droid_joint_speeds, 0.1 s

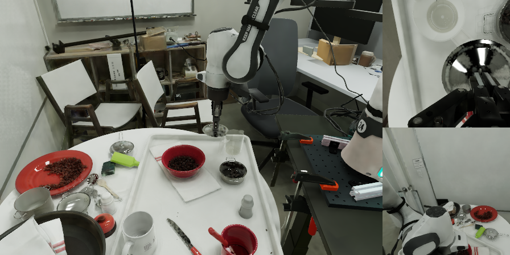R joints -39 28 9 -138 -14 165 -17, 424 -219 163, 0 2 -100, 0 100 2, 3. Camera 434 572 638, 9 -85 -52, -99 -10 0

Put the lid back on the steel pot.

[0.18, -0.13, -0.07, -0.29, 0.00, 0.16, 0.22, 1.00]
